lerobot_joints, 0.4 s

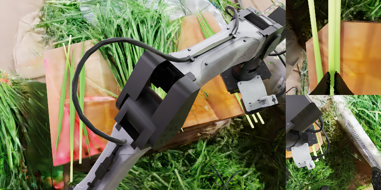R joints -12 76 99 -85 -6 -13, 270 -248 309, 46 2 -89, 3 -100 0, 94. L joints -47 137 120 -66 4 115, 327 -155 42, 2 -12 -99, -30 95 -12, 7. Camera -7 16 688, 43 12 -89, 5 -99 -10
{"right_j1.pos": -12.5, "right_j2.pos": 76.4, "right_j3.pos": 98.6, "right_j4.pos": -85.3, "right_j5.pos": -6.1, "right_j6.pos": -12.7, "right_grip.pos": 100, "left_j1.pos": -47.3, "left_j2.pos": 137.2, "left_j3.pos": 119.8, "left_j4.pos": -66.5, "left_j5.pos": 3.6, "left_j6.pos": 114.6, "left_grip.pos": 7}

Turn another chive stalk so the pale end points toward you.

{"right_j1.pos": -12.5, "right_j2.pos": 76.4, "right_j3.pos": 98.6, "right_j4.pos": -85.3, "right_j5.pos": -6.1, "right_j6.pos": -12.7, "right_grip.pos": 100, "left_j1.pos": -47.0, "left_j2.pos": 139.3, "left_j3.pos": 120.9, "left_j4.pos": -67.2, "left_j5.pos": 5.1, "left_j6.pos": 114.3, "left_grip.pos": 5}
